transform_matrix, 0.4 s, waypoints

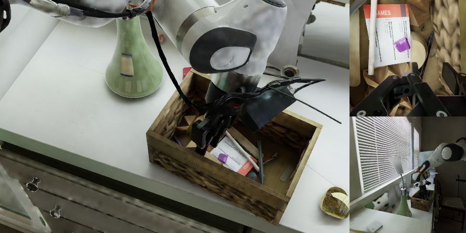R 503 -271 74, -32 3 -95, -95 7 32, 40. Camera 78 -532 879, 45 36 -82, 63 -77 0
matrix: -0.078 -0.946 -0.315 0.503 -0.997 0.072 0.030 -0.271 -0.005 0.317 -0.949 0.074; gripper: 0.040

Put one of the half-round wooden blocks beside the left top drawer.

matrix: -0.075 -0.952 -0.296 0.501 -0.997 0.073 0.018 -0.273 0.004 0.296 -0.955 0.034; gripper: 0.039
